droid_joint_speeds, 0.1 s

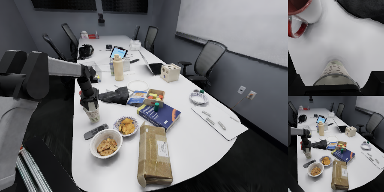R joints 32 141 112 -49 -3 -15, 406 252 101, 15 16 -98, 73 -68 0, 43. Camera 163 -281 580, 67 45 -59, 58 -82 4

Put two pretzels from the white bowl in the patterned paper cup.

[-0.01, -0.27, 0.20, -0.41, 0.01, 0.05, 0.38]
